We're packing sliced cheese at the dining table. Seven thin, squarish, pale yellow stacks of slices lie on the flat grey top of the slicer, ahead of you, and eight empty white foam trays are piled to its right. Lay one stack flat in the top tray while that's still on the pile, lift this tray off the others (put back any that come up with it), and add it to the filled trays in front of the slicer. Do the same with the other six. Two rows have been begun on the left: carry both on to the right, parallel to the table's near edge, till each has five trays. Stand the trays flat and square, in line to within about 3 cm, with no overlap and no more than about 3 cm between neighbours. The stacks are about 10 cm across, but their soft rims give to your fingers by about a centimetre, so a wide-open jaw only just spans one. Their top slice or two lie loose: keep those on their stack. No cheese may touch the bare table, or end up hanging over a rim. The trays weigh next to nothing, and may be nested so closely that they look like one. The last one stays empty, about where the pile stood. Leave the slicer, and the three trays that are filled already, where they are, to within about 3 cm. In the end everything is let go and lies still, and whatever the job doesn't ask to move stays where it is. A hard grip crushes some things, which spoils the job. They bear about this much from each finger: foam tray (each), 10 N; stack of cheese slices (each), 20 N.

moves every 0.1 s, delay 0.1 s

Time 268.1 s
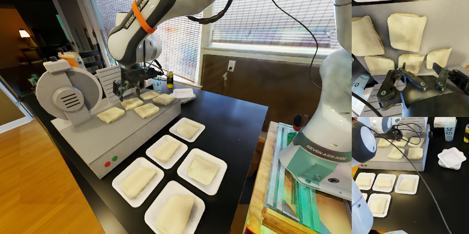C537 R439578391475597507433488427088e553476332

R464503483506497496500
R465503485506497496500
R466503486506497497500
R468503487506497497500
R474503491505498497500
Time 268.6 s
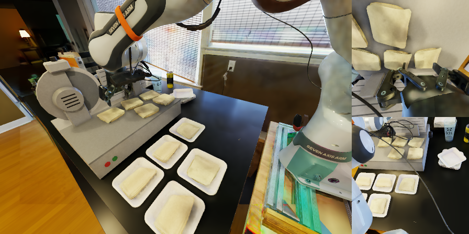C537 R427578382477597509439493421088e547483330

R478503493505499497500
R481502495505500498500
R483501496505500498500
R485501496504500498500
R486501496504500498500
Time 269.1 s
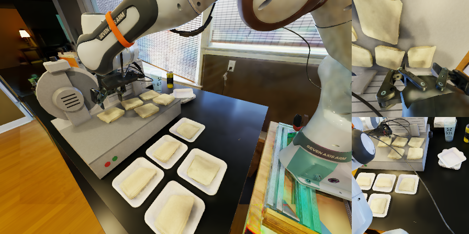C537 R421579379479597510442495419088e544488329

R486501496504500498500
R487501496504501498500
R489502497504501499500
R491502498504502499500
R494502499504502499500
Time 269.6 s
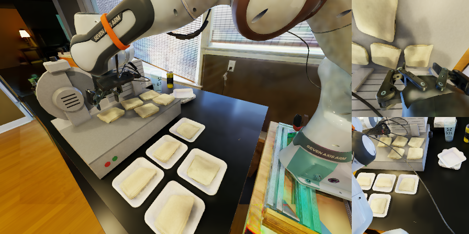C537 R419579377479597510443496418088e542491329

R495501500504502499500
R496501501503502499500
R496500501503502499500
R496501500503502499500
R497501500
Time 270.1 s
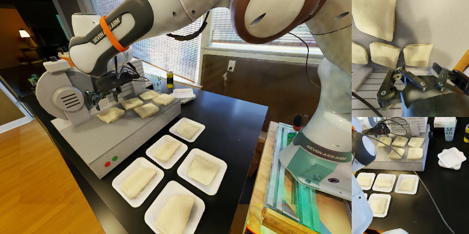C537 R418579377479597512442498419088e542492329

hold
hold
R501499503
R502499502
R501499501
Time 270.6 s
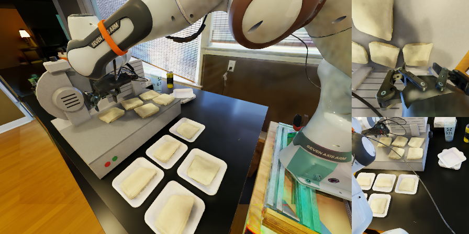C537 R417579377480597514441499419088e541493329

hold
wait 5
R502508499499498500494
R503514499499497500494
R503515499499496500500
R503518499499496500507
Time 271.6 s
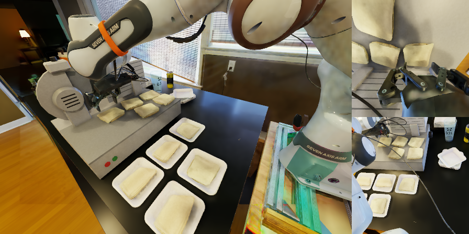C537 R418581378481597514442500419082e541494329

R502518499499495501507
R500516499499495502505
R499515499499495503500
R499512500499496503500
R499511500499497503500
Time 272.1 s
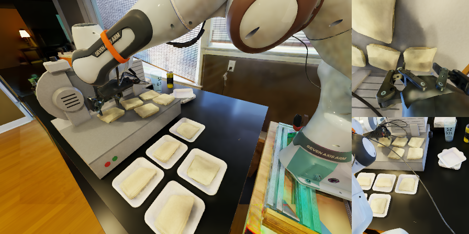C537 R419586377482597514444501417088e540495329

R499511500499497503500
R498512500499497503500
R498510500499497503500
R498508500499497503500
R498505500499497503500
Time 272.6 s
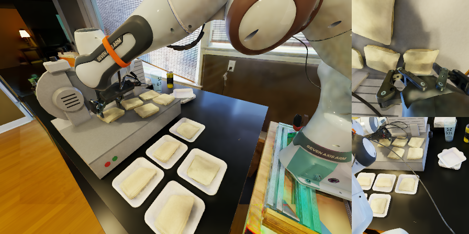C537 R419588377482597514444502417088e540496329

R498504500498498503500
R498503500498498503500
R498503500498498503500
R498502500498498502500
R500501499
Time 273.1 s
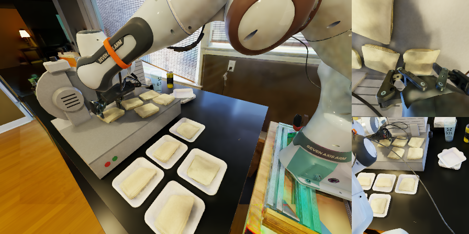C537 R418589378480597513446500416088e540496329

hold
R500499498
R501498498
R501498498
R501498499
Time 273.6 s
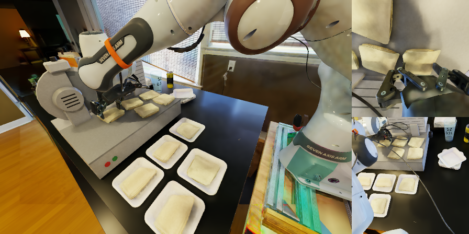C537 R418590378480597512446499416088e540496330

R501498499
R501498500
R501499499
R502499499
R502500499
hold
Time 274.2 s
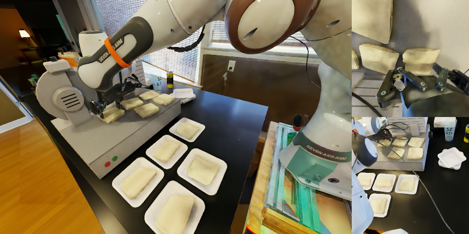C537 R418589377479597512446499416088e540496330

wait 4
R500501500
R501503500
R501504501
R501505501
R500506501
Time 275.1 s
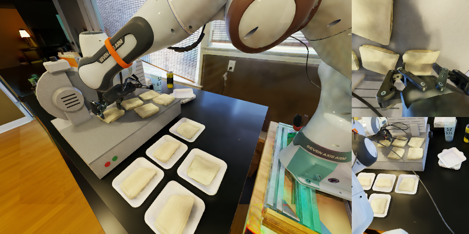C537 R419590377480597511446499416088e540495330

R499506501
R498506501
R497506501
R496505501
R496504501
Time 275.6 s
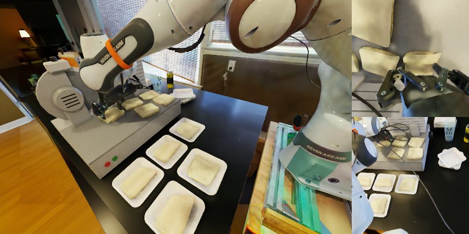C537 R420591377481598511446499416088e540495329

R495504502
R495503502
R495503502
R495503502
R496504502
R497504501
R497503501
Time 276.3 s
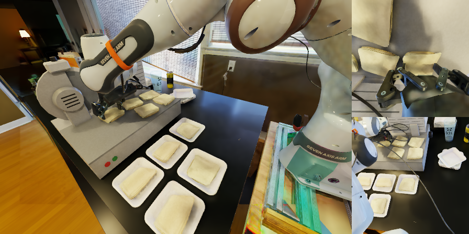C537 R419592377480597512446499416088e540496329

R498501501
R498499501
R498498501
R498498501
R498499501
hold
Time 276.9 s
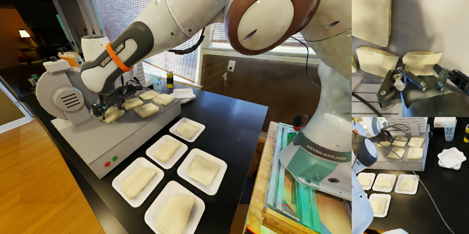C537 R419592377480597512446499416088e540496329

hold
hold
hold
hold
hold
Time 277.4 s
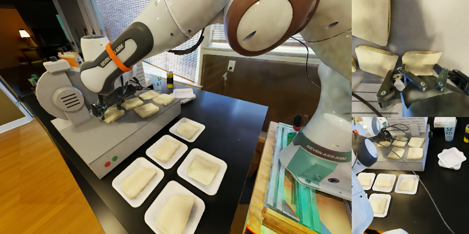C537 R418592377479597512446499416088e540497330

hold
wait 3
R501499499500500500495
R501499499500500500495
R501499499
R502500498
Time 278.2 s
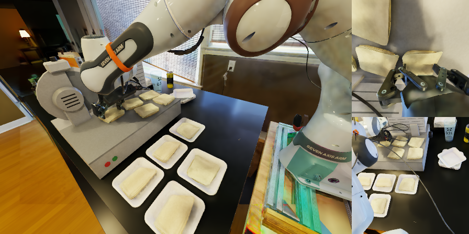C537 R418592378479597512446499416084e540497330

R502500498
R502500498
R502500498
R502500498
R502500498
R502500498
R502500498
R502500498
R502500498
R502500498
R502500498
R502500499
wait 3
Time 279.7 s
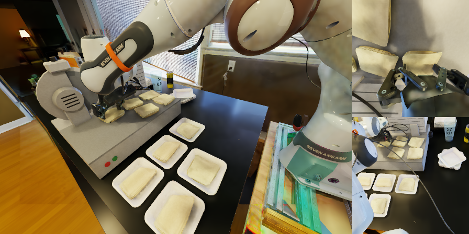C537 R419592377480597512446499416083e540496329

hold
R499500502
R499500502
R499500502
R499500502
R499500502
R499500502
R499500502
R499500502500500500505
R499500502500500500505
hold
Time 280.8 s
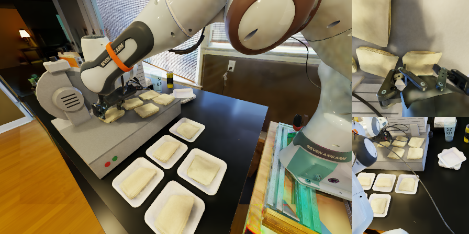C537 R419592377479597512446499416086e540496329

hold
R498499500500500500494
R498499499500500500494
hold
hold
